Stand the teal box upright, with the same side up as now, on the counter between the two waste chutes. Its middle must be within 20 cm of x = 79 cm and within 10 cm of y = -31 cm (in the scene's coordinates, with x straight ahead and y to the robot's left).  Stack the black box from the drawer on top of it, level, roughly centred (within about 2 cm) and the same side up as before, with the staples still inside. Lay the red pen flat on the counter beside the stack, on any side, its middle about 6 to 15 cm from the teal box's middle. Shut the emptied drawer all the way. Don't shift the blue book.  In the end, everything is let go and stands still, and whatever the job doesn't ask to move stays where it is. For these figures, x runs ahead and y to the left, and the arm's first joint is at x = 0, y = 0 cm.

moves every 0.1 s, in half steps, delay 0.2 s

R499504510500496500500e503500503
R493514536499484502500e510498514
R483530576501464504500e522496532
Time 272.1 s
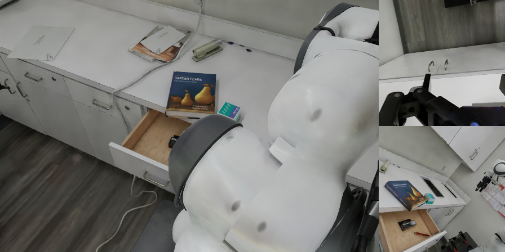C550 R608640360507599486419514557088e520570282

R469550622500444506500e532496554
R449572662502424509500e542496575
R429590692501410511500e548498596
R407606710500398513500e547504613
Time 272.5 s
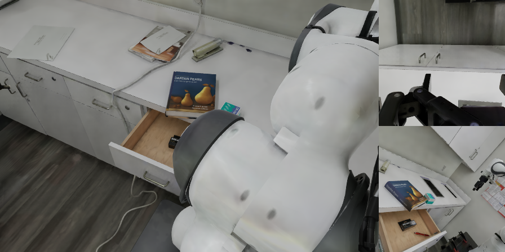C550 R604645370509599488410513541088e522570286

R384618716500390513500e543510628
R364624714500386515500e536518636
R347630702500386515500e527526638
R335630684502390515500e518534635
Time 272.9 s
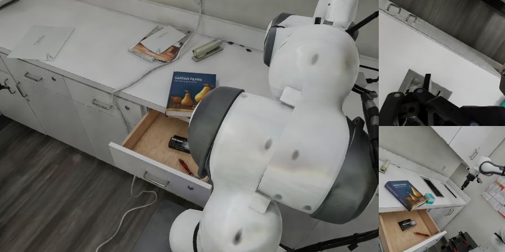C550 R588661400509599493401508490088e527570300

R334626663504398514500e507538628
R342616636504408514500e497540614
R361600606503420511500e489538597
R392576580503436509500e489534578
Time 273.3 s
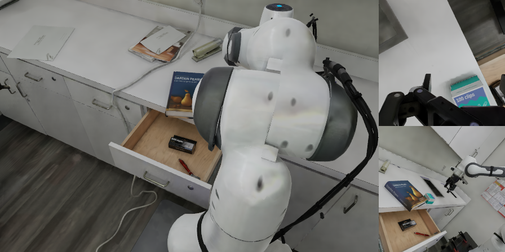C550 R560682426504600498422502438088e529574318

R433550557502456507500e492524554
R470522537503476505500e496516532
R494504525503488503500
R503494518503494503500
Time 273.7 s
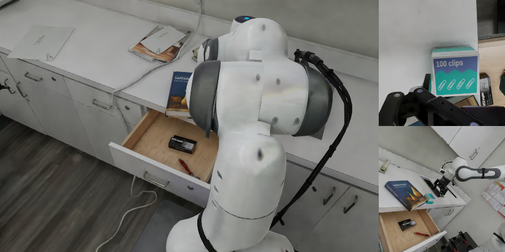C550 R543695437501600499445500417088e528578329

R504492514
R500494513
R500496513
R499496510
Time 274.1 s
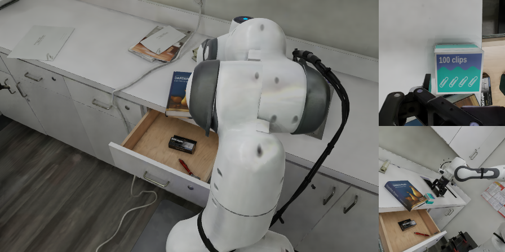C550 R542695438501600499447500415088e528579330

R500500506
R499502504
hold
hold
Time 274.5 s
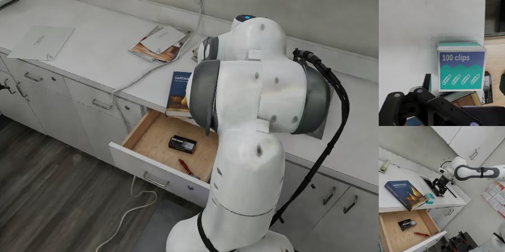C550 R543694439500600500448500415088e528579331

hold
hold
hold
hold
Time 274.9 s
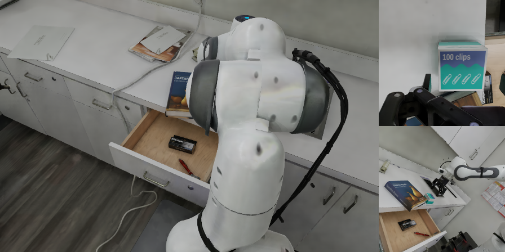C550 R542695439500600500448500415088e528580331

R497526503500498500500
R492554506500494500500
R492580506
R493594504
R496584499
R497566497
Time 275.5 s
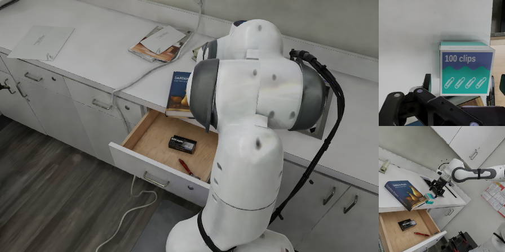C550 R542701440500600500450500414088e528581334

R499538498
R497516495
R497502495502500501460
R497496495502500499460
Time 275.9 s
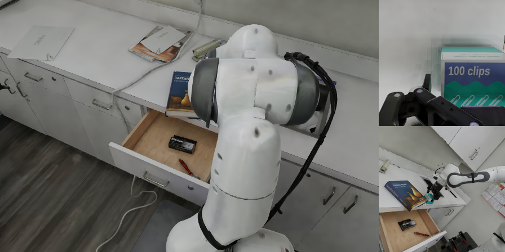C550 R542712441500600499450499413088e528585340

R497496495502500501460
R498496493500500500460
R498498493500500500460
R498498493500500500460
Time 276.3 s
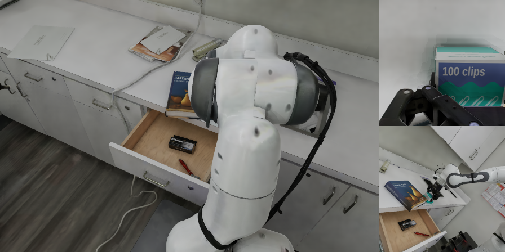C550 R542712441500600500450500413074e528585340

R498498493
R498498493
R498498493
R498498493
R499476496
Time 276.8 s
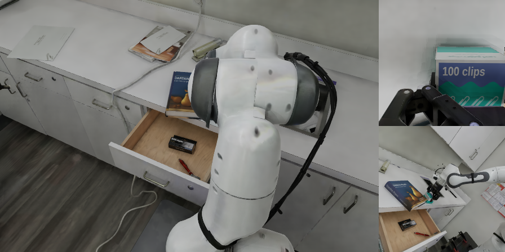C550 R541712441500600500450500413074e528585340

R501454498
R502422499
R506398494
R519384485
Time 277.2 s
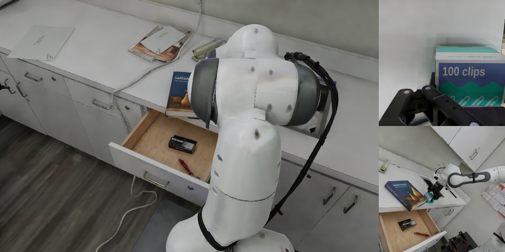C550 R541709441500600501450500413074e528584338

R534378479
R532412483
R526448489
R516480494
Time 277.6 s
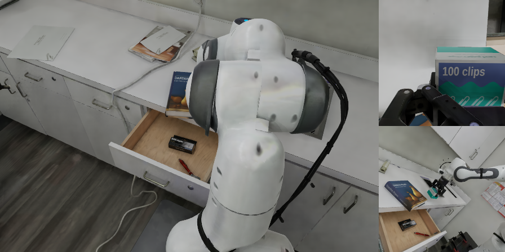C550 R542696439500600501450501413074e528579331

R509498498
R508502502
R506500506
R505500510
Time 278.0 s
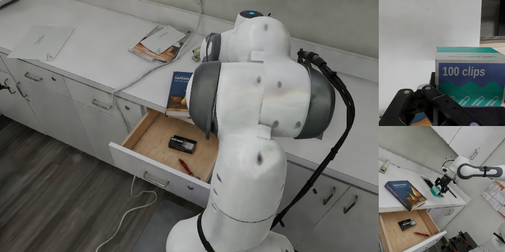C550 R545690437500600500450500413074e528578327

R505500510
R502502507
R501502504
hold
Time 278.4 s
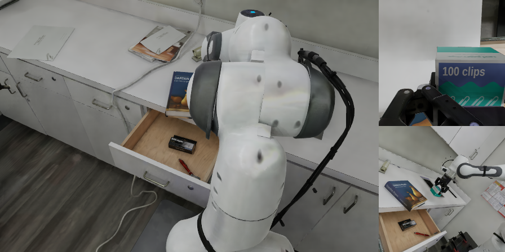C550 R545690437500600500450500413074e528578328

hold
hold
hold
R514500502e504500501
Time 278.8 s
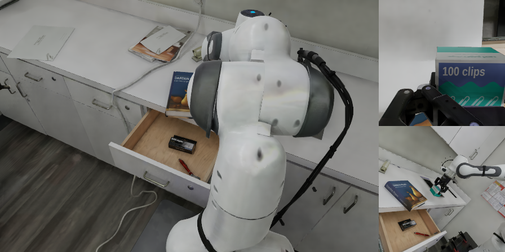C550 R545690438500600500450499413074e529578329

R554504508e515508513
R616512518501498502490e532520531
R685522523e554534550
R749536519e576552565
R794548503501498504490e597568573
R712540504e574556558
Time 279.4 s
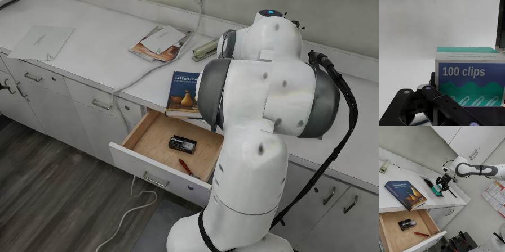C550 R564691439500600500451500413074e533581332

R721546488501496504490e584566553
R733548468501492502490e592574547
R767552441502490501490e607584539
R702540455502494501490e584568527
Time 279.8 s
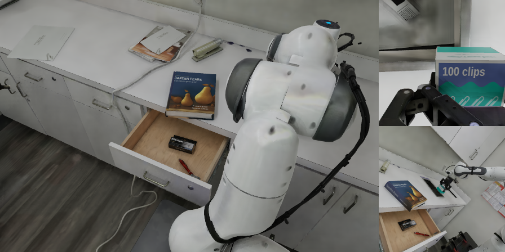C550 R604697435499600500452499412074e546588339

R693542442500494500490e586570520
R670540441500492500490e577570515
R654536440501492498490e570564511
R619528452e555552506
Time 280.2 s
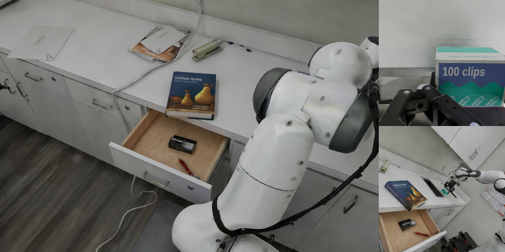C550 R635703424499600500454499411074e558597341

R569518479e534536506
R526508504
R503500518
R496498520
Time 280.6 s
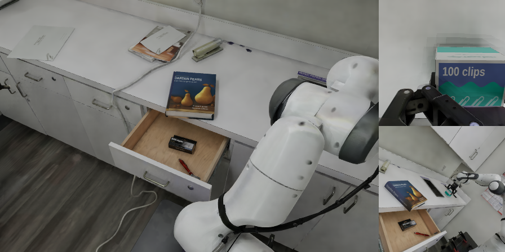C550 R656708413500600499457499410074e567604342

R495498515
R497498511
R498500508
R501502504
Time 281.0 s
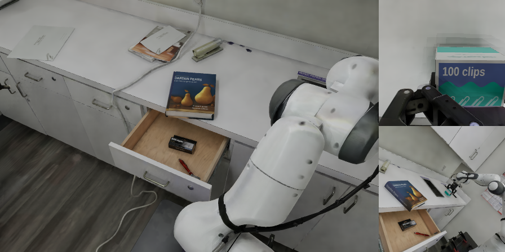C550 R656708414500600499457500409074e568605342

hold
hold
hold
hold
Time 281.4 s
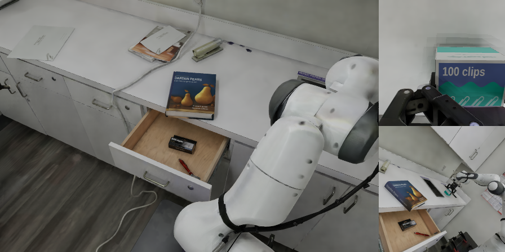C550 R656708415500600500457500410074e568605342

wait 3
R501508502
R506518506
R506522506
R507524504
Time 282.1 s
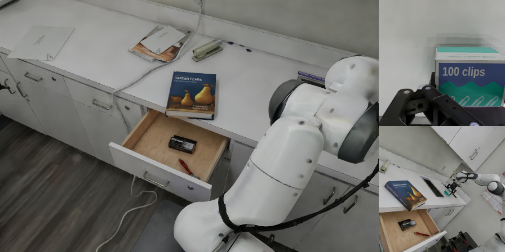C550 R656708415500600500457500410074e568606343

R505516504500500500514
R505508504500500500514
R505502504502500499514
R504500501502500499507
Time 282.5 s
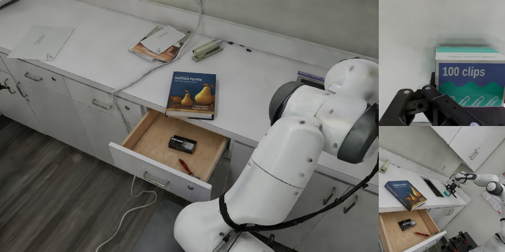C550 R657711416499600499457499410077e568607344

hold
hold
hold
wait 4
R494474492
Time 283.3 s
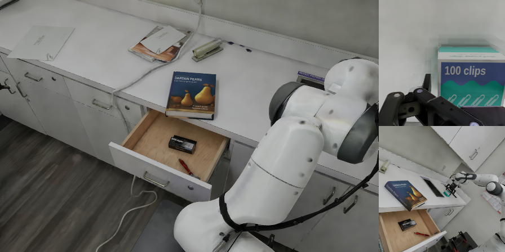C550 R657711416500600500457500410088e569608344

R484444485
R473400486
R463364483
R432388477
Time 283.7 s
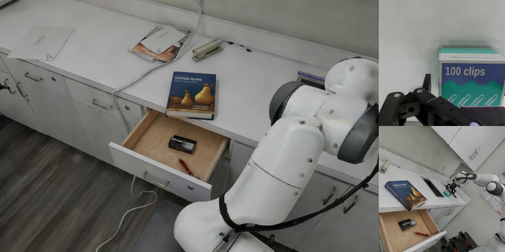C550 R658709416501600501457501410088e568606343

R406426473498498499500
R390468469
R385498467497500497500
R387508466498502493500
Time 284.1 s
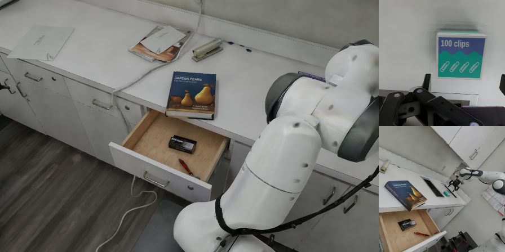C550 R651694416500600504458504409088e563597338

R391510465500502494500
R390506462500502494500
R390502464500502492500
R391500465500502492500
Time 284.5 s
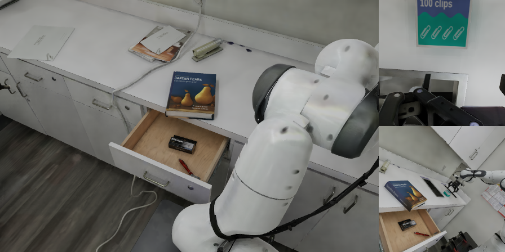C550 R637696415501600506459505409088e554589334

R388500468502502492478
R388502468504502493478
R392502469504502495481
R392502471504500495491
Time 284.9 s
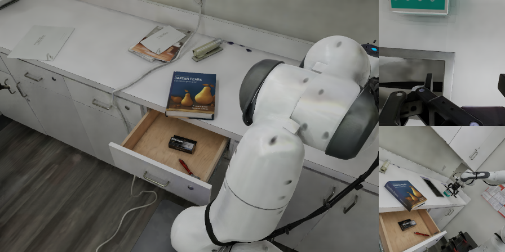C550 R623698413503600508459508409080e547583329

R391500473504500495500
R392500476504500493500
R392502478504500493500
R392502478504500495500
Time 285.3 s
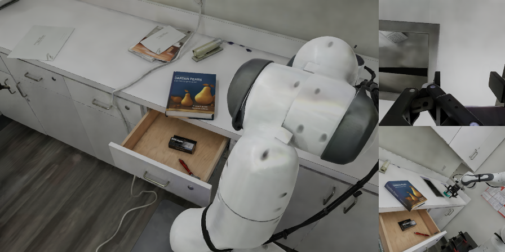C550 R608701411504599511460511409066e542578323

R396502479506500495500
R397502481506500495500
R396502483506500495500
R398502486506500495500
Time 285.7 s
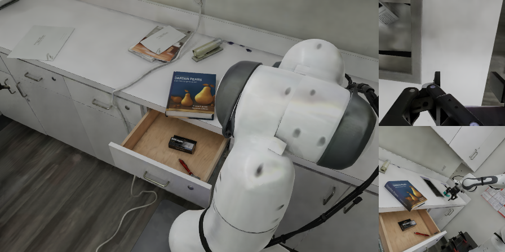C550 R593703410505599514461515409066e537575318

R395502487507500498500
R397502490507500498500
R399502490507500498500
R397504494506500500500
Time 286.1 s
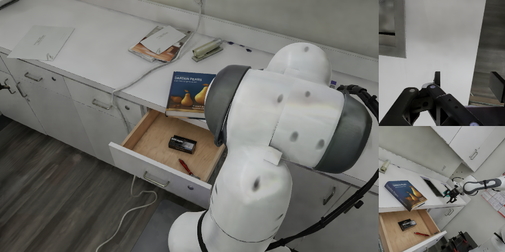C550 R579705410505598517461518409066e533573315

R397504496506500500500
R399504496508500500500
R398504498508500500500
R398506500508502502500
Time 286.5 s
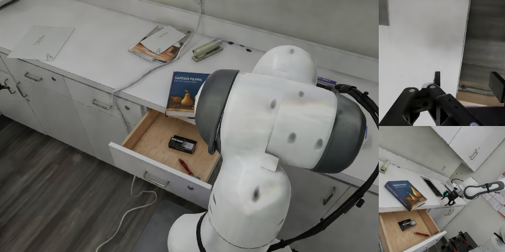C550 R565708410505598520462521410066e530573313

R399506501508502502500
R398506505509500505500
R398506507509500505500
R399508509508500507500
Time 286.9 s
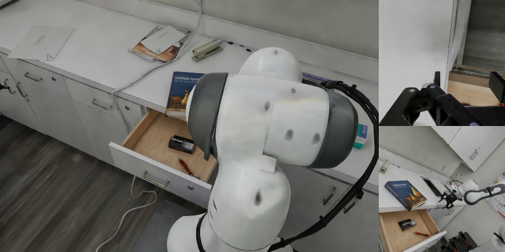C550 R551710412504597524463524410066e527572313

R398512511506502506500
R397516515506502506500
R401520516506500506500
R402528518506500508500
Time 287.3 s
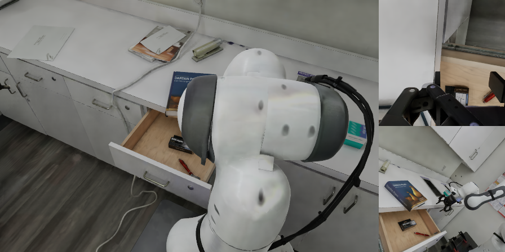C550 R537711413501596528463527411066e525572313

R404534521506500508500
R405538523504500507500
R408546528504500507500
R409552533504500507500
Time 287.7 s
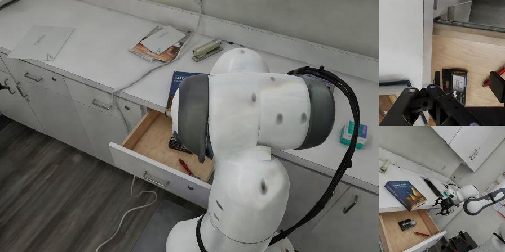C550 R523714415498595532463529411066e523574318

R411554538506500508500
R419564540503502509500
R425572542500502508500
R433572542500502506500
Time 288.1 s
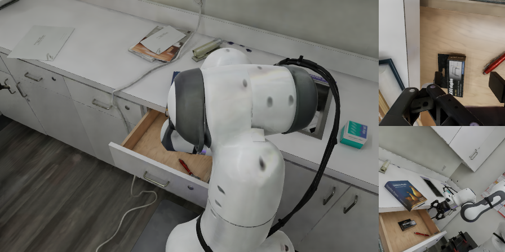C550 R511721418495594534464530412066e521577326

R447558538
R458554535
R470548531
R476542530
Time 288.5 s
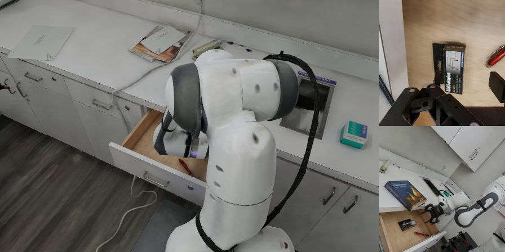C550 R503730422492594535463530412066e519583337

R479538527499502504500
R480532523
R481528521
R480524519
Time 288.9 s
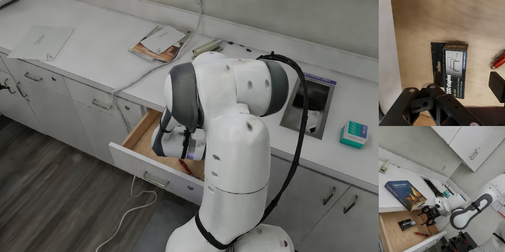C550 R502736425492594534463529412066e518587343

R480522519
R480522517
R478520516
R479514513
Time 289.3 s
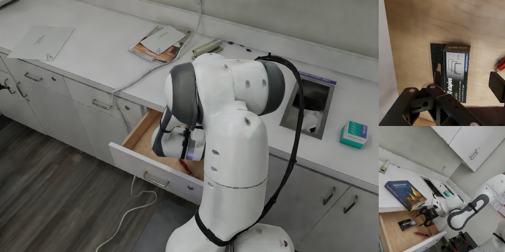C550 R501739426492594534463529412066e518590346

R480510511
R480504511
R481502509
R481502509
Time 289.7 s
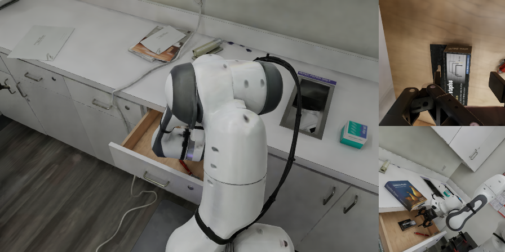C550 R501741427492594534462528412066e518591348

R481502507
R484502506
R488502505
R495502503
